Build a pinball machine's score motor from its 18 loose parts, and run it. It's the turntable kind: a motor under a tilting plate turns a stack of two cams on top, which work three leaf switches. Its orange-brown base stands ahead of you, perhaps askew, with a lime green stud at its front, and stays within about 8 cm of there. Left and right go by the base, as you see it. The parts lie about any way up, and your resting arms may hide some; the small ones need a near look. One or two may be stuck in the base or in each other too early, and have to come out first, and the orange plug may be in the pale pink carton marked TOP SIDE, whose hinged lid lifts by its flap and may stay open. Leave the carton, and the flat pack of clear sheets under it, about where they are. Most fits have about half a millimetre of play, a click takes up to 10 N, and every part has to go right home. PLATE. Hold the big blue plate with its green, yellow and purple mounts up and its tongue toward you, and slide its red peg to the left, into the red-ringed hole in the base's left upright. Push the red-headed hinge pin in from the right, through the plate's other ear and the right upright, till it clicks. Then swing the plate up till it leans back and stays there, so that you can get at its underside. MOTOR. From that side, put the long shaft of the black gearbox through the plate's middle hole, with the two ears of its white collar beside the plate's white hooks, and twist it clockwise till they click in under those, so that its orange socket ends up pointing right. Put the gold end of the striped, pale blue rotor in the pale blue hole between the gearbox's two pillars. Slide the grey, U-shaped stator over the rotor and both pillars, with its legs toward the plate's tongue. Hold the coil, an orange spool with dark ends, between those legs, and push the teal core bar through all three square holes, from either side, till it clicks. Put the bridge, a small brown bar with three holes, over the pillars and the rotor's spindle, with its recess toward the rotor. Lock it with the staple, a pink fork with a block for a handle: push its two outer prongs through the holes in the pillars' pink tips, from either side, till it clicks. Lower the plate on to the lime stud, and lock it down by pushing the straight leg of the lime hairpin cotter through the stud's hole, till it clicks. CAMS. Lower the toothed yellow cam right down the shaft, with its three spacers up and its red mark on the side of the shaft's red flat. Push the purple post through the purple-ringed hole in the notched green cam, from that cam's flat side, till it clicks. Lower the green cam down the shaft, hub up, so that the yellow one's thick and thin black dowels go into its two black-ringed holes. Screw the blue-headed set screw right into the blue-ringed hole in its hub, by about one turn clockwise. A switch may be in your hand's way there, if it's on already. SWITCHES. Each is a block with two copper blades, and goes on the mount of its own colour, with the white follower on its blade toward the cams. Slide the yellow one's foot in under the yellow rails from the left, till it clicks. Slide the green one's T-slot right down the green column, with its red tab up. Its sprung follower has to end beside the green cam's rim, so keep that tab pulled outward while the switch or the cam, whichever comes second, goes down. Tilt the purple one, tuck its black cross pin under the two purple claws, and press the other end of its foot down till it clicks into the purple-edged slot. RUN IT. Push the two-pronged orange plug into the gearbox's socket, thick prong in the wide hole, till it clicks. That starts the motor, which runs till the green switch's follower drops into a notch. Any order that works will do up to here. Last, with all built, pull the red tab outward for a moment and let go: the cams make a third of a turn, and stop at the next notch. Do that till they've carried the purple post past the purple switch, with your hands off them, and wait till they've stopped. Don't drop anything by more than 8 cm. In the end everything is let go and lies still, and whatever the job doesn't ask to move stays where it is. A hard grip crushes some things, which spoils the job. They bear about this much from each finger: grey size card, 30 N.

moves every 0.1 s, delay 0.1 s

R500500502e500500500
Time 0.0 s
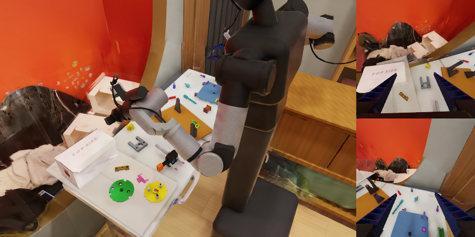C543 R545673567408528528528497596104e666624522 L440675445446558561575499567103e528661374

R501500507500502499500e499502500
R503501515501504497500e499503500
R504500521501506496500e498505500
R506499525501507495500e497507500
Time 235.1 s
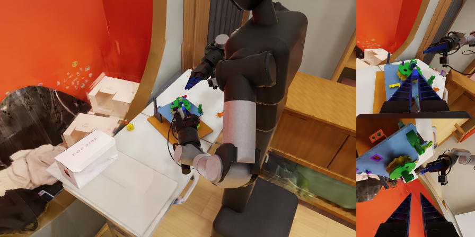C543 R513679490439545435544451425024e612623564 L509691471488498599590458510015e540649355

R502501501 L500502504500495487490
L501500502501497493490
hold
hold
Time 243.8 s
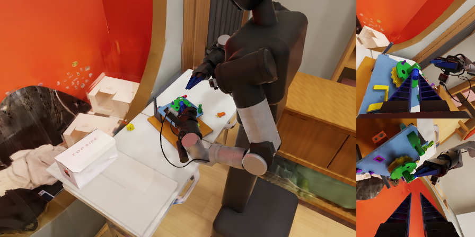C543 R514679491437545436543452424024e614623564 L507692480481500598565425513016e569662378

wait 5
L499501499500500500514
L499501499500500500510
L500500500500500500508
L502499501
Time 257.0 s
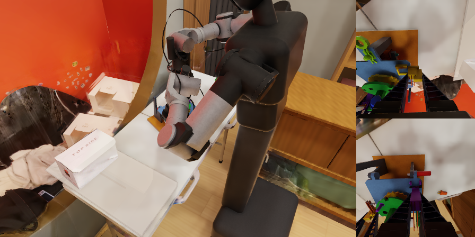C543 R511702508502600497579500561022e561626544 L492707461483596521420499440036e503649380

hold
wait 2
L501500500
L503500500
L505500502
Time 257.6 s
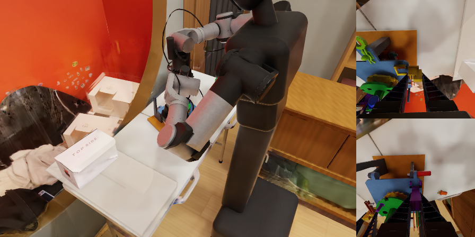C543 R511702508502600497579500561022e561626544 L492707461483596521420499440036e503649379

L506501503
L506500504
L505500503
L503500502
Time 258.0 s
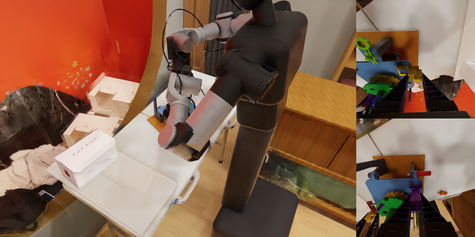C543 R511702508502600497579500561022e561626544 L493707461483596521420499439036e503649380

hold
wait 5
L503500502
L506500505
L508500506
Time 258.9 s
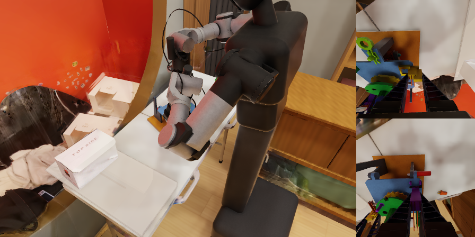C543 R511702508502600497579500561022e561626544 L494707462483596521421499439035e504650382

L507500505
L505500504
L505500504
L506500504
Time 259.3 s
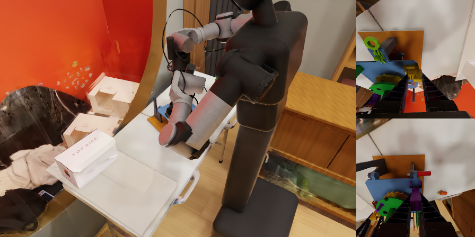C543 R511702508502600497579500561022e561626544 L497707464483596521421499439035e504652384

L506500504
L503500503
L502500502
L502500502
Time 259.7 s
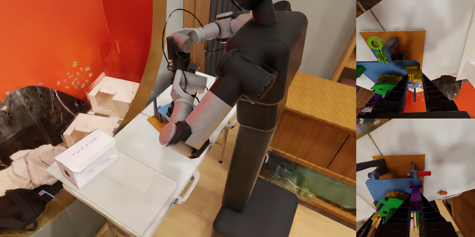C543 R511702508502600497579500561022e561626544 L498707465483596520421498439035e504652385

L502500502
L502500502
L502500502
L502500502
L502500502
L502500502
L502500502
L502500502
L502500502
L502500502
L502500502
L501500501
L500500500
L500500500500500499514
L500500500500500499513
L500500500500500499511
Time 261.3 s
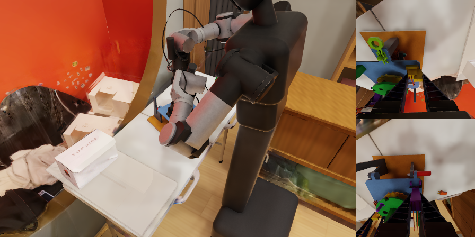C543 R511702508502600497579500561022e561626544 L498708465483597520421499439041e504652385

L498499500
L498499500
L498500499
L498500499
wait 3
L500495497
L500489496
